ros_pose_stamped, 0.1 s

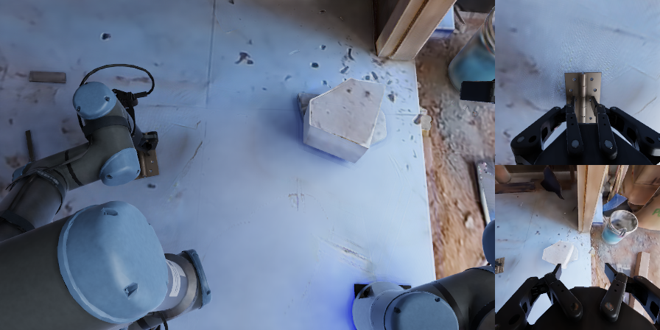R 370 -356 428, 50 3 -87, 2 -100 -2, 88. L 387 322 18, 0 0 -100, 22 -97 0, 35. Camera 74 16 973, 29 2 -96, 3 -100 -1
right_pose: {position: {x: 0.3700, y: -0.3555, z: 0.4281}, orientation: {x: -0.966, y: -0.009, z: -0.259, w: 0.013}}
right_gripper: {position: 0.0875}
left_pose: {position: {x: 0.3874, y: 0.3223, z: 0.0175}, orientation: {x: 0.994, y: 0.113, z: -0.002, w: 0.001}}
left_gripper: {position: 0.0355}

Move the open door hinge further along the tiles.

left_pose: {position: {x: 0.3865, y: 0.3227, z: 0.0155}, orientation: {x: 0.994, y: 0.113, z: -0.003, w: 0.001}}
left_gripper: {position: 0.0358}
